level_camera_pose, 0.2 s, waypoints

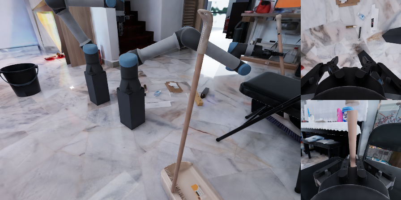R 826 236 1005, 89 6 -45, -44 -12 -89, 18. L -275 182 1574, -5 100 0, 8 0 -100, 85. Camera 770, 0 49 87, 100 0 0
R707559501589506455456488411018 L431545643495600500508500400085

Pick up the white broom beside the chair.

R713553506593511466468481407000 L431546643
